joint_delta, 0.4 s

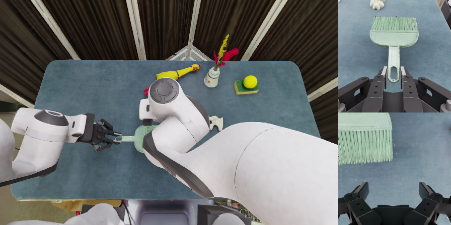R joints 0 0 35 -145 -11 149 -94, 395 13 144, 12 -4 -99, 99 6 11, 85. L joints -3 -2 23 -160 -57 125 107, 321 223 100, 5 -73 -69, -99 -10 3, 20. Camera 154 4 835, 38 2 -93, 7 -100 1

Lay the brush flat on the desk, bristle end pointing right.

R472500465466538528410501 L552448543436574508547480
